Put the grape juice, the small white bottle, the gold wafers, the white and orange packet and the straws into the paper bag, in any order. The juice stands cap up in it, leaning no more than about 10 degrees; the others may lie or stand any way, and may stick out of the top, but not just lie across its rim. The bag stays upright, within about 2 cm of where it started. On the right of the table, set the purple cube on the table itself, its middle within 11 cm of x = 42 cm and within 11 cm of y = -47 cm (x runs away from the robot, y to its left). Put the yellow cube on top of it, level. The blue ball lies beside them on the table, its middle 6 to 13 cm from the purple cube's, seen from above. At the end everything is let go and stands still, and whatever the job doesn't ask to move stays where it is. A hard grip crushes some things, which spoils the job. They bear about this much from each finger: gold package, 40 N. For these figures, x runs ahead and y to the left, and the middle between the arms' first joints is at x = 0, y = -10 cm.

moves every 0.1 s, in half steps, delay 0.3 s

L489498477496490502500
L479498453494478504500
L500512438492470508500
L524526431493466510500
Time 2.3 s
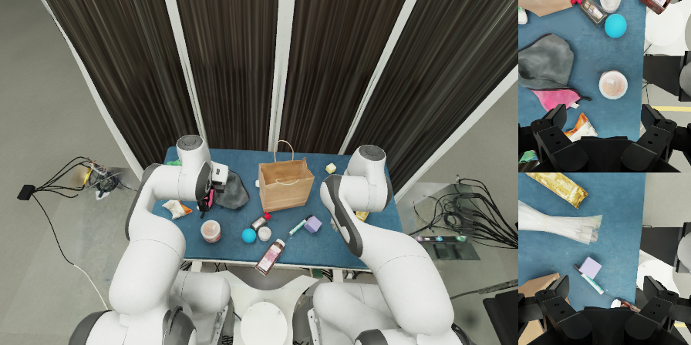C558 R578736360501600496496496400085e571647245 L455735369502600499493499400085e446648251

L548540429493464512500
L547536441494472508500
L553540449494472506500
L559542453496470506500
L571546454494468506500
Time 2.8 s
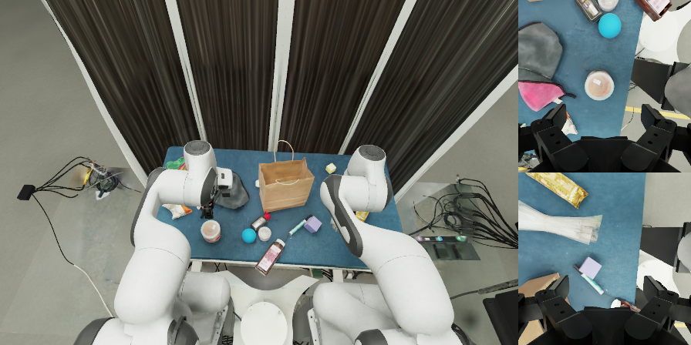C558 R578736360501600496496496400085e571647245 L460739360496600493513493401085e448650248

L560538461496474504500
L564542464496474506500
L566546468496472506500
L576554468494468508500
L563548474494474506500
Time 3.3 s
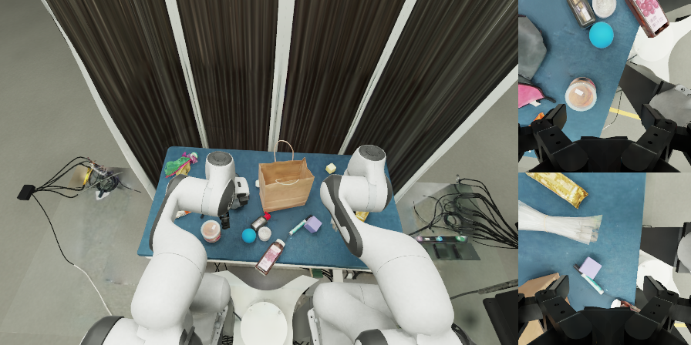C558 R578736360501600496496496400085e571647245 L470745354493599489527491404085e450650247

L567554476492474506500
L571558478492472506500
L581564475490468507500
L567554480492474506500
L571554480490474507500
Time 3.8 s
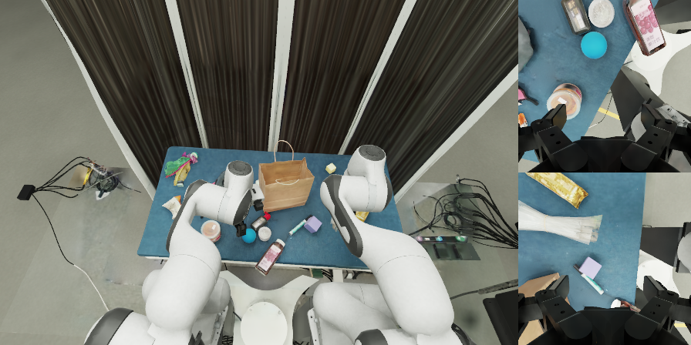C558 R578736360501600496496496400085e571647245 L482752348489599487544493411085e452649250

L577552480490472507500
L589556477490468507500
L575548482490474507500
L577552480490474507500
L579556479490472507500
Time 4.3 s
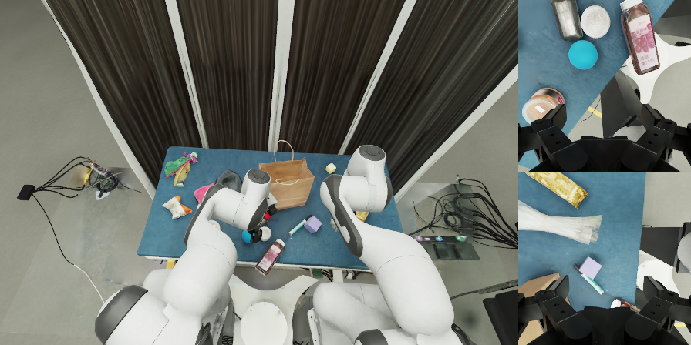C558 R578736360501600496496496400085e571647245 L492760345486598484557495418085e455646257

L587562479490468509500
L571552482490474507500
L567552484488474505500
L557548489488476505500
L552546491490476505500
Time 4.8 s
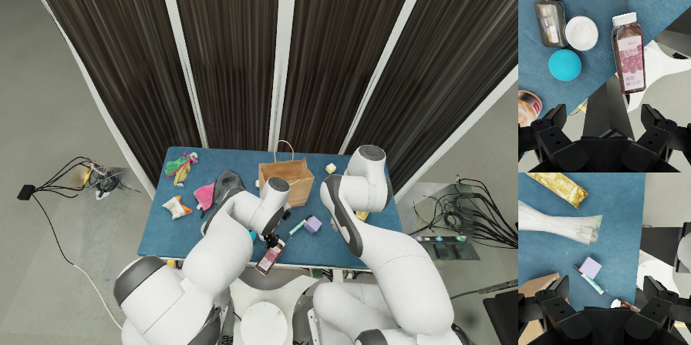C558 R578736360501600496496496400085e571647245 L505768341482596481569498427085e459643268

L544540494492480506500
L536538494494484506500
L528534496494488506500
L522532497494488504500
L520530499494490504500
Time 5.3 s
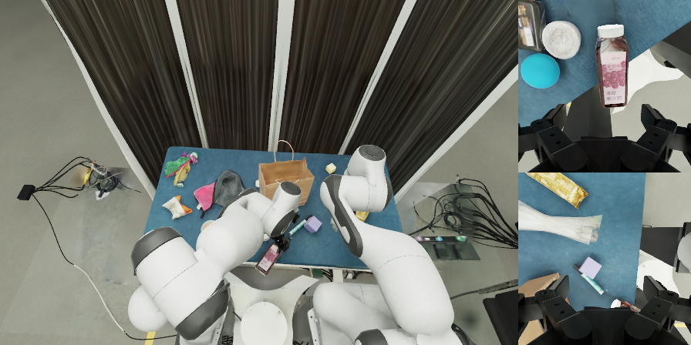C558 R578736360501600496496496400085e571647245 L513775338482595476577498436085e463641280

L518528499496490504500
L518528499496492504500
L518526497496492504500
L516524497496492504500
L512518499496494502500
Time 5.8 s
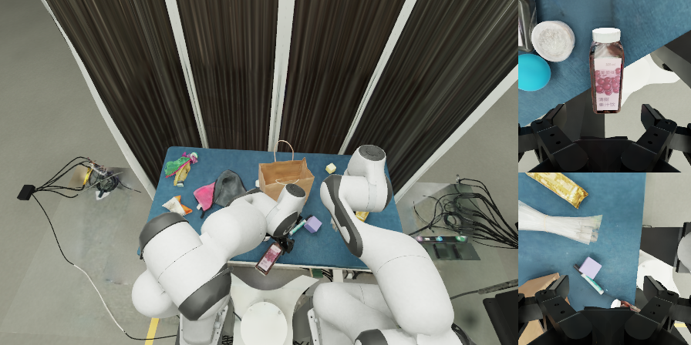C558 R578736360501600496496496400085e571647245 L515779337481595474580500440085e464641288

L510514501496496500500
L506512504
L504510504
L504510502
L506510502
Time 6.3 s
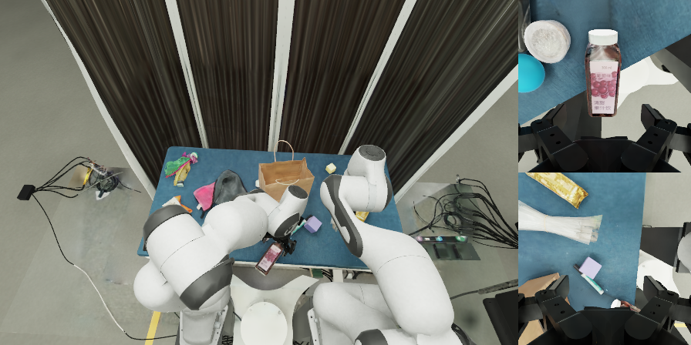C558 R578736360501600496496496400085e571647245 L517780337481594473581500442085e464641292

L506508500
L504504500
hold
hold
hold
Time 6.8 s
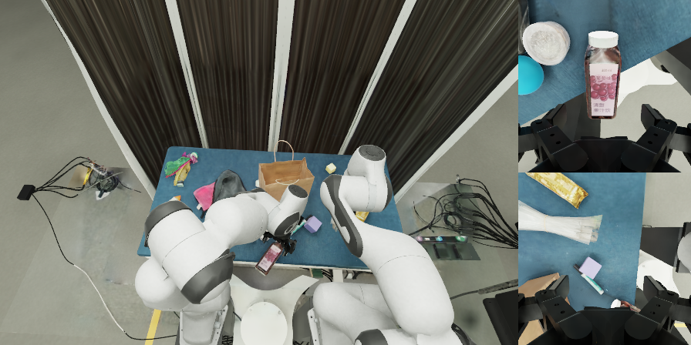C558 R578736360501600496496496400085e571647245 L517781337481594472582499443085e464641294

L498498500
L496498500
L498498500
L498498500
L498498500
L498498500
L498498500
L492524496
L488552493502502502500
L485580487
L485600477
L490606471490500499500
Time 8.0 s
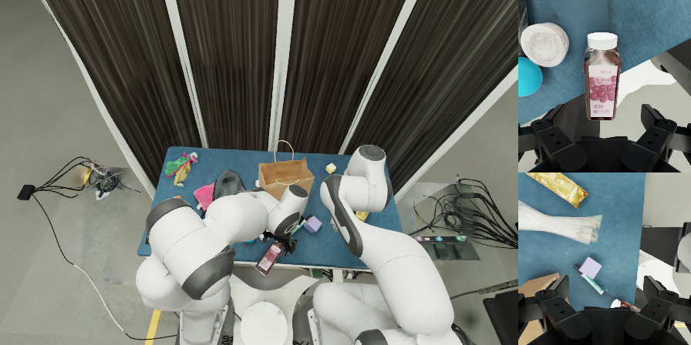C558 R578736360501600496496496400085e571647245 L517783338480594474582501442085e464642298

L492604470488500497500
L497584476488498497500
L499566480490498497500
L501544484492498498500
L501528488
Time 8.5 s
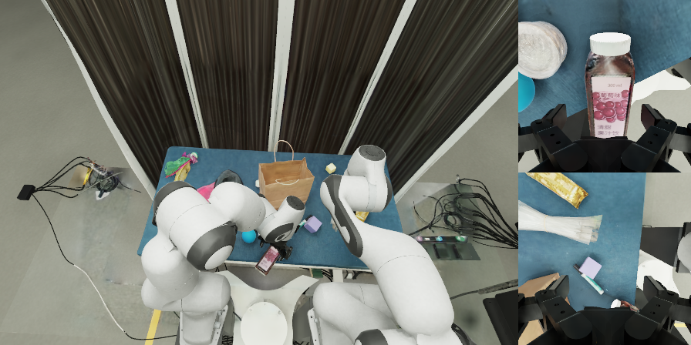C558 R578736360501600496496496400085e571647245 L514799335479594475580502441085e465645312

L502516494
L502512496
L502510498500498500460
L502510498498498500460
L500510498498498500460
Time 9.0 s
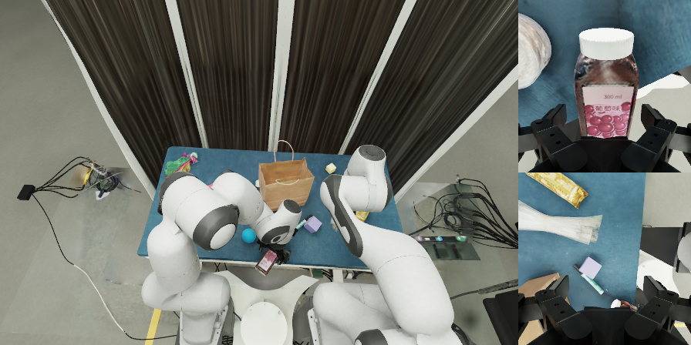C558 R578736360501600496496496400085e571647245 L514803334479594473581501441084e465648319

L500510498498500500460
L500510496498500500460
L500510496498500500460
L500510496498500498460
L500510496
